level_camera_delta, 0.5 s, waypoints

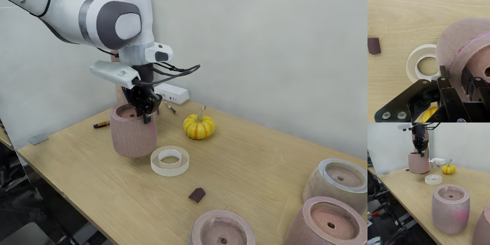R -115 348 591, -1 100 3, -79 -2 61, 23. Camera 556, 0 52 85, 100 0 0

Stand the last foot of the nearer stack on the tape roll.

R595504508497498499477
